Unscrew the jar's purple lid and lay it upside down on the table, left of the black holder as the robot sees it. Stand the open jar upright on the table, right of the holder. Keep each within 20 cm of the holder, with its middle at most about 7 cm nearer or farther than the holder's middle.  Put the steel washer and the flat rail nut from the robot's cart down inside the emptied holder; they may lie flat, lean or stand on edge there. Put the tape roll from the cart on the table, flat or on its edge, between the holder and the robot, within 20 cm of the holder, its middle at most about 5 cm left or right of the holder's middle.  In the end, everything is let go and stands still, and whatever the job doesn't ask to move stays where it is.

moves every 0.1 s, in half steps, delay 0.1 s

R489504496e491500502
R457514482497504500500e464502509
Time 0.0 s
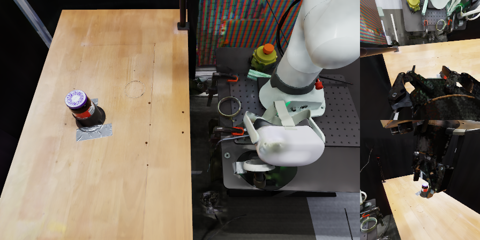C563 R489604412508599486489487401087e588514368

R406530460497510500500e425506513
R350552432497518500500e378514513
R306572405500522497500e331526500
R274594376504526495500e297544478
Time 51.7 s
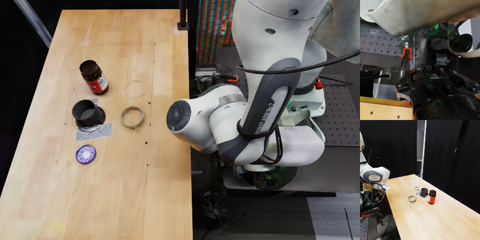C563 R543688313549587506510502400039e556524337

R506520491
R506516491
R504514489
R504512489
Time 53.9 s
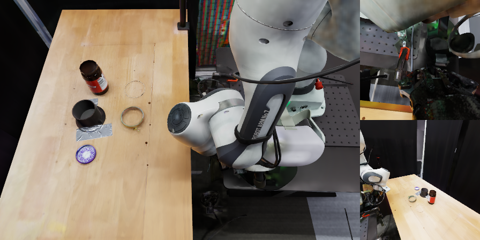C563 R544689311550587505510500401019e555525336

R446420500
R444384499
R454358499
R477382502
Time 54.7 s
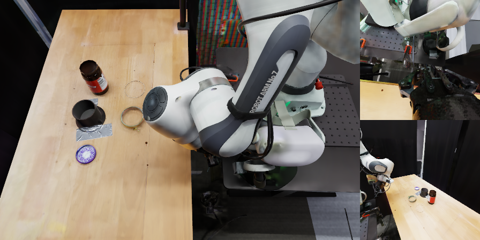C563 R534671309550586504511498401019e564519345

R513484515
R511484512
R508484507
R504488502
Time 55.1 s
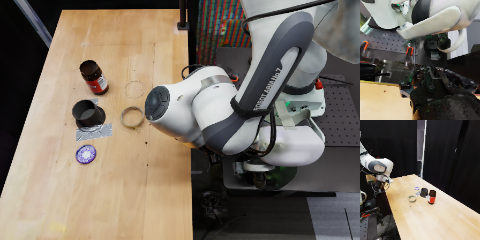C563 R535670311550586506510500401019e565519346

R502492499
hold
hold
R500506497
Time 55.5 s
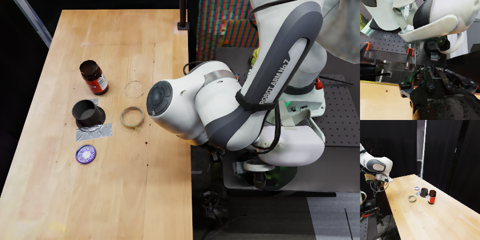C563 R535669311550587505510500401019e567518348

R499506498
R499506498
R497506500
R497506500
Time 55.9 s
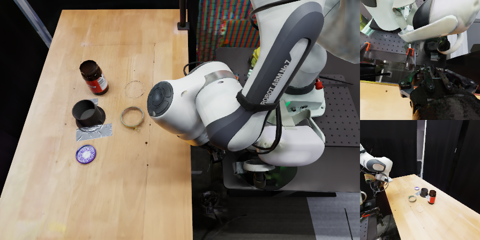C563 R536669311550587505510500401019e567518348

R497506500
R499504498
R498504497
R496504498
R495502496
R495502496
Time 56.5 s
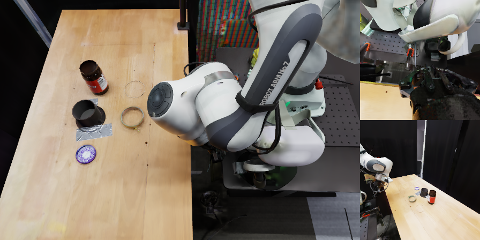C563 R536669311550586506510501401019e566518347

R495500496
R495500496
R496500498
hold
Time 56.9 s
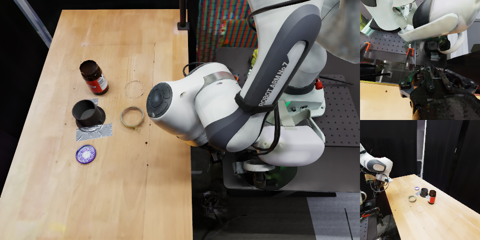C563 R535669311550586506510501401019e566518347

hold
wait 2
R473494500498500504490
R444486502498500507490
R419480505498500511490
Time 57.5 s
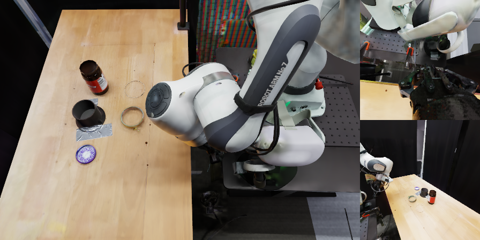C563 R533669310549587505510500401019e566518347

R406476507498500511490
R404478511498500511490
R406478514500500510490
R407480519500500510490
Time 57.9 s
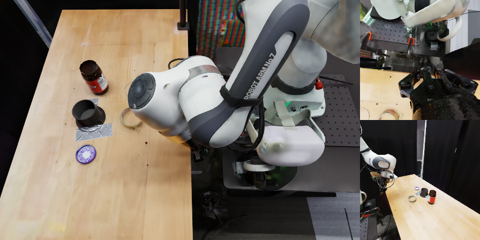C563 R519665311541591504510500400019e565518348

R408482520499498508490
R408482523499498508490
R407484526499498508490
R407486529499496508490
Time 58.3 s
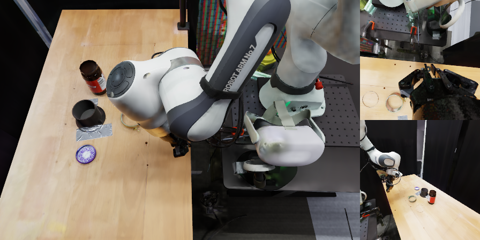C563 R505663313535594503509500400019e562519348

R408486530499496508490
R408488533499496508490
R409490535499496508490
R409492538498496511490
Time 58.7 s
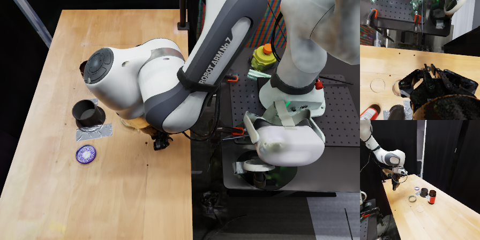C563 R491661317529596503509500400019e559521348

R407494539498496511490
R405496540498496511490
R406496542498496511490
R405496540498496511490
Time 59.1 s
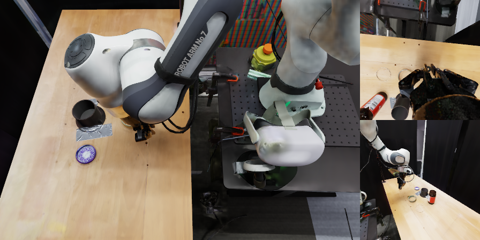C563 R478659323523597502509500400019e555522348

R405498540498496511490
R405498540498496511490
R405498540498496511490
R404496541499496513490
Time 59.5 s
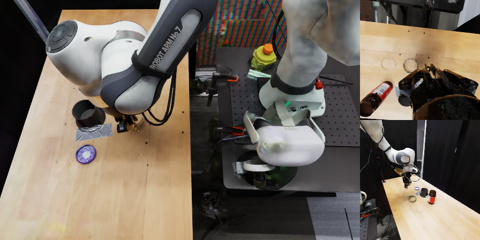C563 R464659328517599502509500400019e550525347

R404496541498496514490
R404496541497496512490
R405496540497496512490
R404496538497498512490
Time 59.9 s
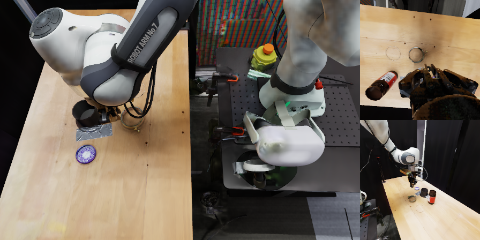C563 R451657334510599502509501400019e545528347

R403498537497498512490
R402498535497498512490
R401498534496498511490
R401500534494498512490
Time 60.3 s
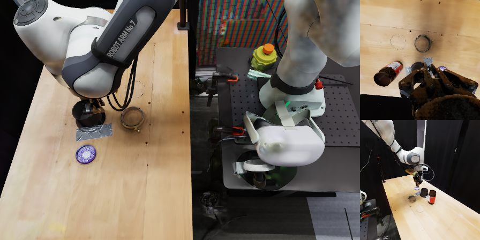C563 R438656340503600503509502400019e540532348

R399500532494498512490
R404514531494498512490
R407526529494498512490
R430548519493498508490
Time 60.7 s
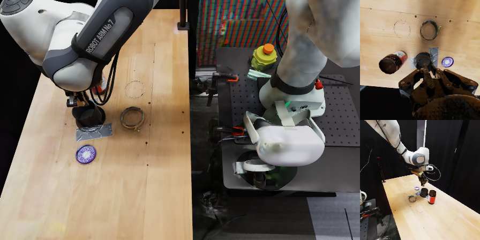C563 R425657346497600502509503400019e534537348

R450568510494498505490
R469576498494498502490
R478578491494498502490
R485574486491498502490
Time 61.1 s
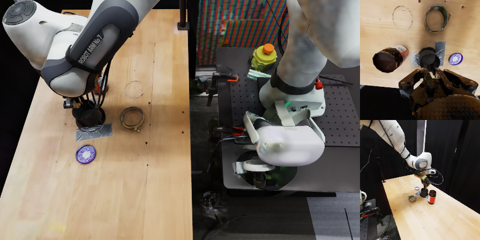C563 R421667348496600503509504401019e528543347

R488568487491498502490
R488554491491498502490
R488542491491498502490
R487524492491498502490
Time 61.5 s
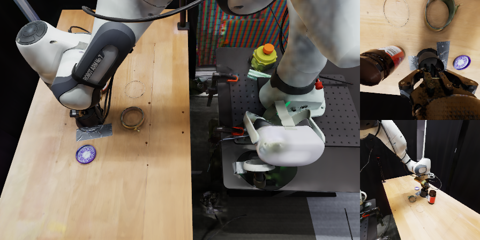C563 R420677347496600503510503401019e524548346

R488510494491498502490
R490500493492500503490
R491496494492500503490
R492496493493500500514
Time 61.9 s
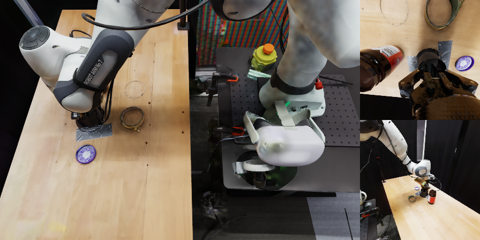C563 R420679347495600503510503401019e523550346

R495498494493500500507
R496498495493500500507
hold
R499476498
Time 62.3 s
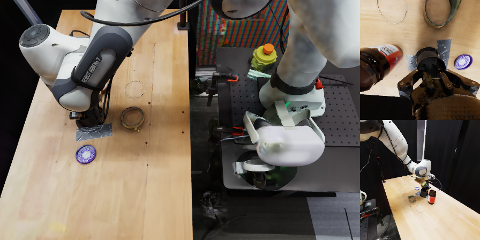C563 R419678346495600500510500400026e523549347

R499450498
R508414497
R520382497
R542360499
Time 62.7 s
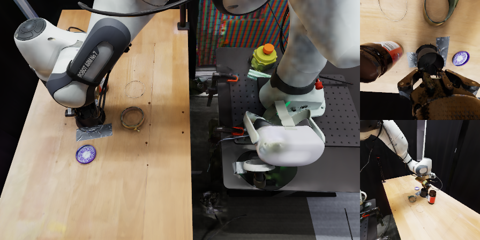C563 R417671346493600498510499400026e525546348

R560352503
R576354506506500495500
R589362506506500495500
R579406506506502495500
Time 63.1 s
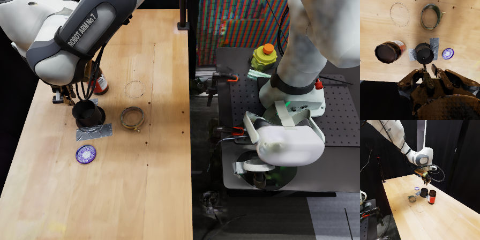C563 R420650345493600496512497401026e533537350

R566446509506504495500
R551482512508504494500
R539502513508504494500
R534506512508504494500
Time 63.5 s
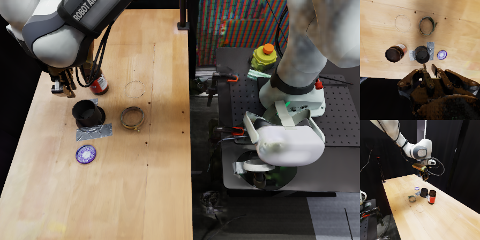C563 R424643344493600496512496401026e540531351

R528502511509504496500
R523498508508504497500
R517492503
R511492502
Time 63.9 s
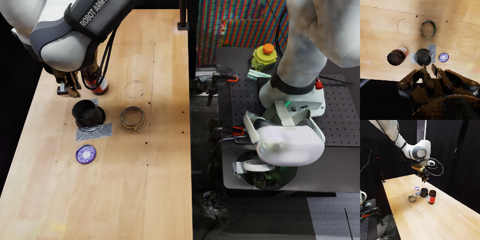C563 R427644345495600500511500401026e540531351

R507494502
R502498503
hold
R497502500
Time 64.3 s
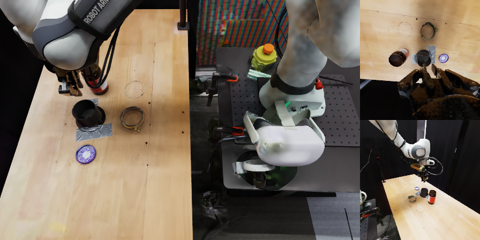C563 R428643346495600500510500400026e542530351

R496502498
R496502498
R496502498
R496502498
R496502498
R496502498
R496502498
R506510505499502498500e497502502
R534530522496508491500e500498510
R580558548492520479500e504494519
R635588575486534468500e511488532
R691608590479548458500e519482543
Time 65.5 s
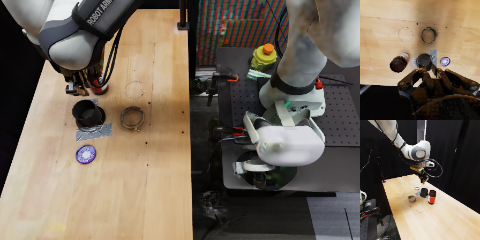C563 R436650351504600499504499400026e542529353

R743612590473560450500e531474552
R689572557478546464500e532474541
R714560541476552461500e542470544
R745552516472560456500e550466545
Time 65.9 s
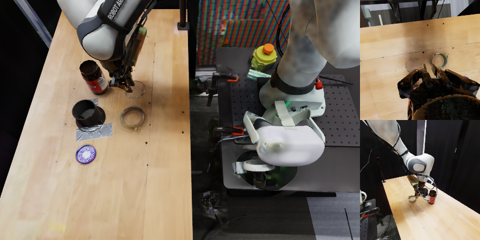C563 R467667364525596487478493403026e543528358

R796550498466572448500e560462550
R724530494474556462500e551468539
R728516476474560462500e556468538
R728500449473564460500e562468536
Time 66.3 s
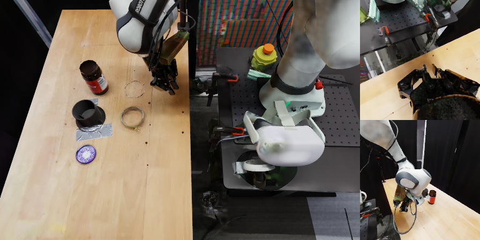C563 R505676366542584466449491414026e547525364

R744490427471570454500e565468537
R735480418472568456500e566468536
R699470416475562463500e564470530
R646466422481554471500e561474522
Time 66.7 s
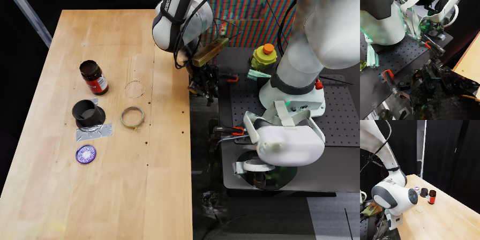C563 R541677356548566442425497434026e552523368

R589468439487540482500e553478515
R539474462492528493500e542482509
R506480478497520500500
R491484487498514501500
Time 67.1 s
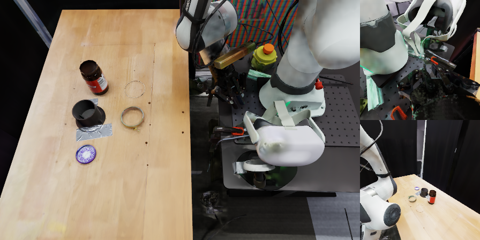C563 R554674349546558433417501444026e555521370

R486488491500512503500
R485490493500512503500
R488490494500512503500
R489492496500510503500
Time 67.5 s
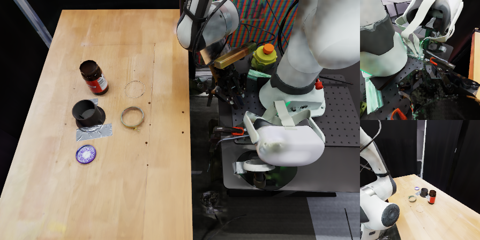C563 R553673348544559432416501446026e557521370

R495492496498506501500
R497496500
hold
hold
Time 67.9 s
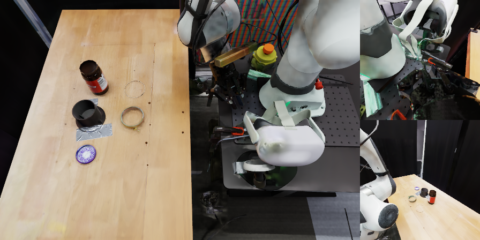C563 R552672348541559430414500449026e559520370

hold
hold
hold
R513514481500500500474
R525526459500500500474
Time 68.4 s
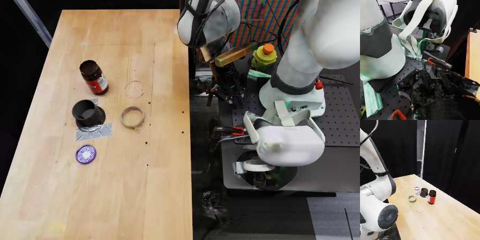C563 R552672348541558430414500450022e558520370

R539538439500498500478
R549550432503492500487
R553558434506490501500
R550560440506490501500
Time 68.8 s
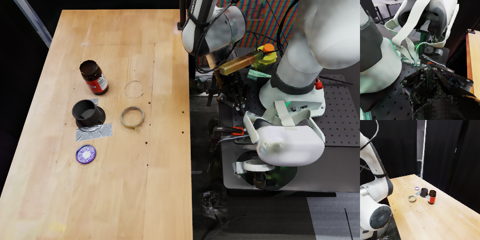C563 R557675337538557428412499453000e555521368

R544558452506490501500
R540556463503490500500
R532550476503490500500
R527546485503490500500
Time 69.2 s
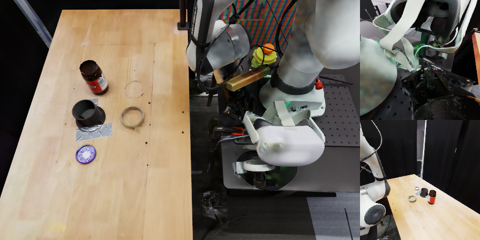C563 R561681330539557428412500452000e549524364

R516540495504490502500
R510536500504490502500
R505530504504492502500
R505528504504492502500
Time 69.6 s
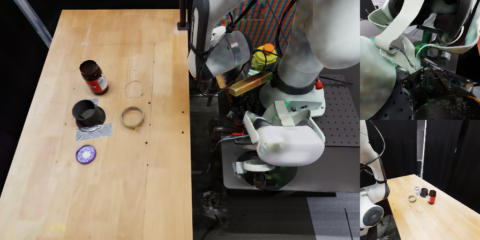C563 R563683329539557428412500452000e545526363

R505526504504492502500
R505524504504490502500
R505522504504490502500
R505522504504490502500
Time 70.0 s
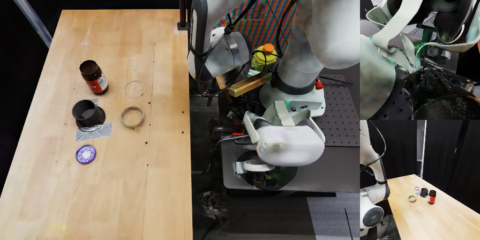C563 R563684329539558428412500452000e544527363

R500518510503492500500
R495514516
R487508527
R483504535
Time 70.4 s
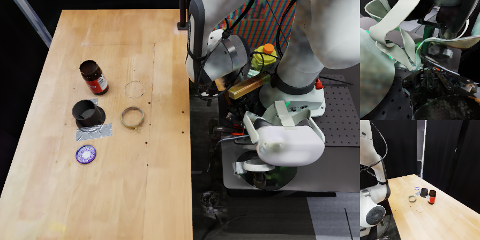C563 R563686329541558430414500449000e542529362

R479502545
R475502551
R470502554
R468502554
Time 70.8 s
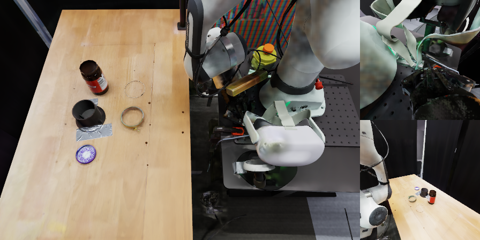C563 R561686333542559431415499447000e542529364

R466502552
R468502551
R478502541
R485502531e492506506
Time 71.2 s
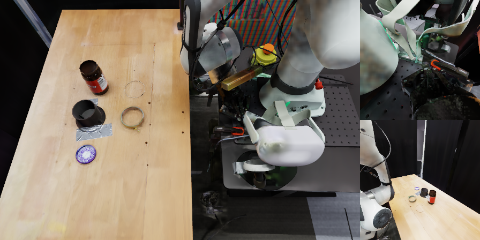C563 R558686338541559431415498448000e542529365

R492502526e492506503
R495502521
R496488518503498498525
R496474518503496498525
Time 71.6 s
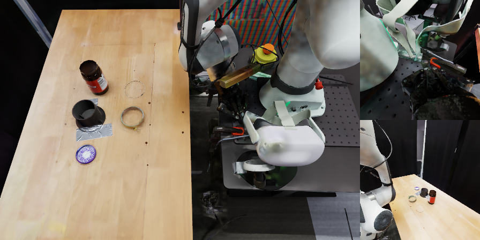C563 R557686339541559430414498449003e542529366

R494472519506486501522
R493470518506476505513
R488468514510466510500
R485470513512460513500
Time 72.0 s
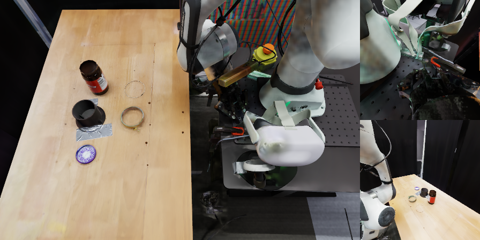C563 R556685341546561435420497440025e544527364

R484470512513456515500
R483470510513454515500
R484470512513454515500
R484472512513454518500
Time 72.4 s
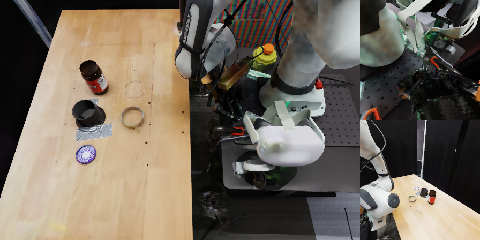C563 R554683342555567451436495423025e550524361

R482472513513454518500
R483472515513454518500
R485472513515454517500
R485472513513454518500
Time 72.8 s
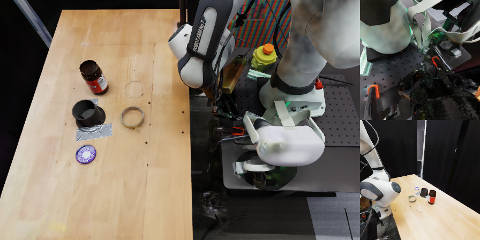C563 R551681344559574468458495409025e555521358

R488474514513456518500
R489474516513456518500
R492476516513462518500
R495476514512468516500
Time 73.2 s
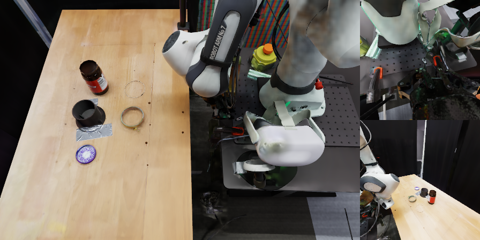C563 R547679345559580486480497402025e560519357

R499480513508480511500
R504482512506490508500
R507486512506496505500
R507486512505498504500
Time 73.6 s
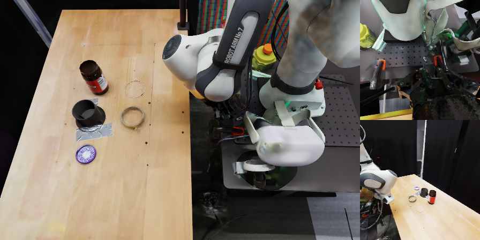C563 R547678345557582492489498401025e564518357

R507488512505500504500
R507488512
R506488511
R505490506
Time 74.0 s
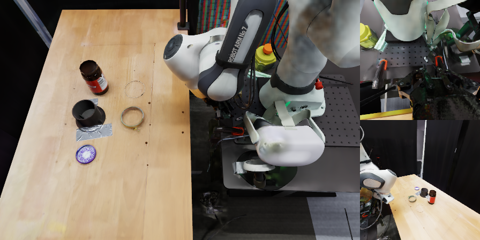C563 R547678346556583494490500401025e565517357

R501494504
R500496503
hold
R498502504
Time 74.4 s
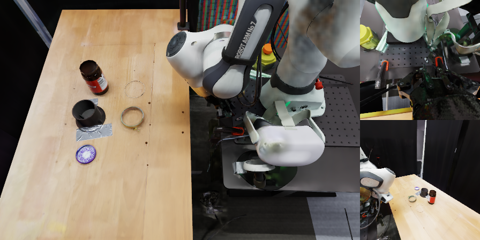C563 R548676346555583494489500401025e568516358

R498504504
R498504504
R500504503
R500504503
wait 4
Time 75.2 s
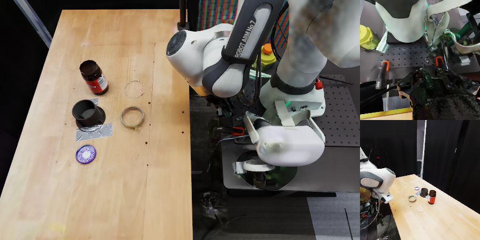C563 R548677346555583494489500401025e568516358

hold
R496500498
R494500499
R494500499
